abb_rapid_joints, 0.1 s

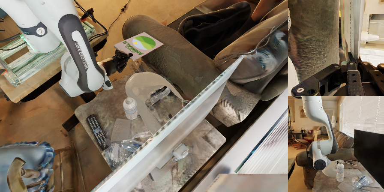R joints 12 40 -14 -137 95 94 -87, 394 228 212, 6 98 -21, -4 21 98, 5. Camera 797 -120 814, -30 34 -89, 75 67 0
MoveAbsJ [12.3,40.1,-13.9,-136.9,94.9,94.2,-87.5], vmax, fine, tool0;
g_MoveTo 4.7;

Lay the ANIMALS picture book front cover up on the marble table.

MoveAbsJ [9.6,43.2,-16.8,-130.9,85.9,90.8,-85.7], vmax, fine, tool0;
g_MoveTo 0.0;
